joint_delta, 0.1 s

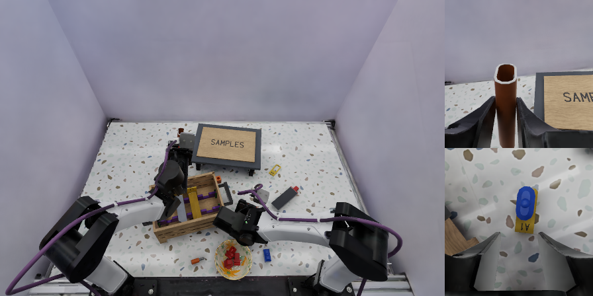R joints 63 94 50 -35 45 83, 217 -83 49, 68 -19 -70, -37 -92 -11, 46. L joints -35 90 41 59 -36 17, 420 146 244, 99 3 12, 5 -98 -20, 22. Camera -110 21 871, 62 -2 -78, -2 -100 2

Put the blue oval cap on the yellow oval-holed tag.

R501488487506509504501 L500500500500500500478
